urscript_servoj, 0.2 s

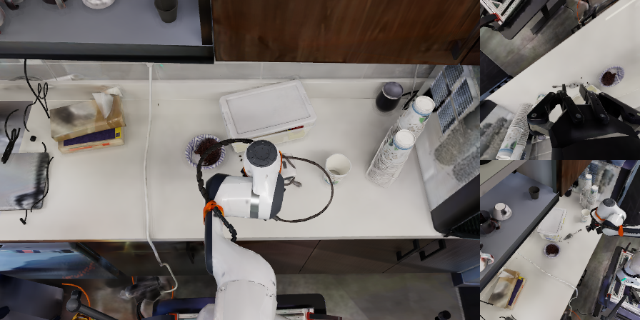R joints -13 -35 4 -149 -1 124 26, 401 -62 266, 16 -7 -98, 56 83 3, 38. Camera -71 17 1384, 45 -1 -89, -2 -100 0
servoj([-0.2187, -0.6176, 0.0673, -2.6044, -0.0250, 2.1666, 0.4539])
rq_move(145)

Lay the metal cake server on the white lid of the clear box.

servoj([-0.3550, -0.3480, 0.1542, -2.4986, -0.0216, 2.2696, 0.8820])
